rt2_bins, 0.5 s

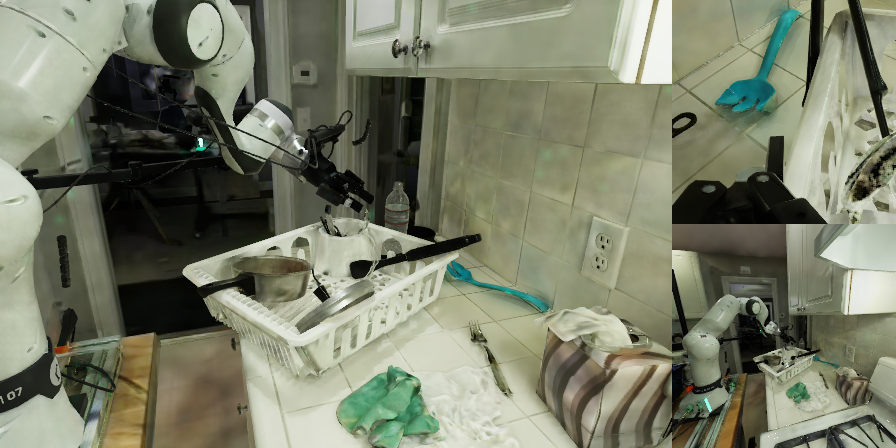R 603 362 176, 63 -63 -46, -73 -68 -6, 59. Camera 250 -507 462, 29 89 -34, 95 -31 0

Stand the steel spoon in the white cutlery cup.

0 101 156 173 128 127 127 68
